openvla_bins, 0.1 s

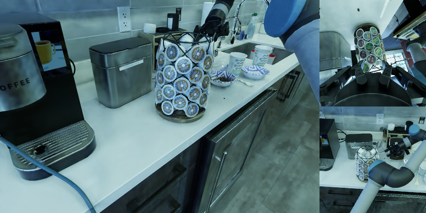R 178 -261 722, -43 78 -45, 82 14 -55, 60. Camera 402, 2 -84 -54

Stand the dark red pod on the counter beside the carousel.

127 129 128 126 128 128 180
